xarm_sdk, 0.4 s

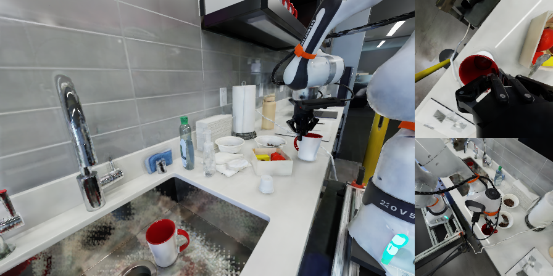R 267 -330 102, -5 -5 -100, 70 71 -7, 8. Camera 106 452 354, 64 -70 -32, -74 -67 -5
arm.set_servo_cartesian([267.3, -330.2, 102.4, -176.1, 0.0, 135.1])
arm.set_gripper_position(77)

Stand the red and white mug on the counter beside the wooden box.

arm.set_servo_cartesian([271.2, -337.2, 101.7, -176.2, 0.3, 134.8])
arm.set_gripper_position(0)
